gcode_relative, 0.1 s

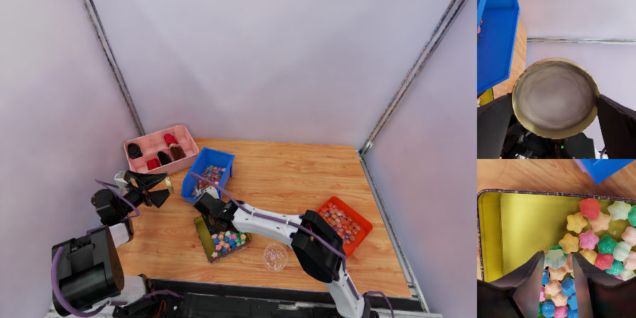R 266 127 48, 44 30 -85, 56 -83 0, 32. L 332 301 213, 85 -53 -1, 2 1 100, 85. Camera -92 31 849, 66 3 -75, 7 -100 2

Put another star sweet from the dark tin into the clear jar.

T1 G91 G1 X-0.2 Y-0.1 Z-0.6 A0.0 B0.0 C0.0 S31.6
T2 G91 G1 X0.0 Y0.0 Z0.0 A0.0 B0.0 C0.0 S72.0
